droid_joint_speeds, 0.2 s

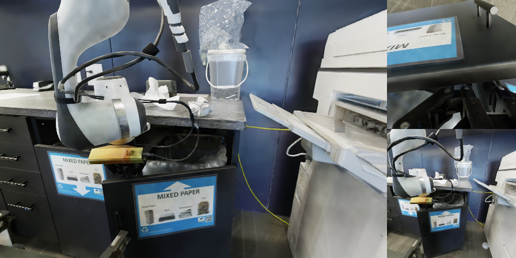R joints 4 48 -1 -125 -40 185 26, 536 98 -200, 18 6 -98, -29 96 0, 21. Camera 35 -243 161, 93 22 -30, 23 -97 0

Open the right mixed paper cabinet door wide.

[-0.20, -0.12, 0.00, -0.28, -0.11, -0.03, -0.14, 0.78]
